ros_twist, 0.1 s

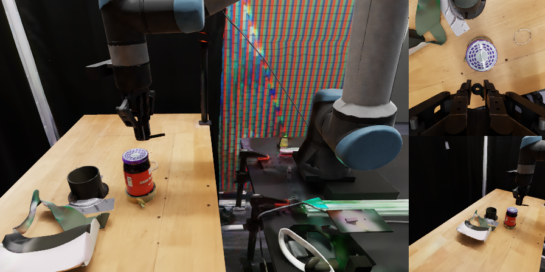R 494 124 208, -5 2 -100, -26 -97 0, 18. Camera 329 656 471, 3 -89 -46, -100 -4 0

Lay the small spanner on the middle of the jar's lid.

twist: {linear: {x: 0.073, y: -0.009, z: -0.011}, angular: {x: 0.00, y: 0.00, z: 0.00}}
gripper: {position: 0.000}
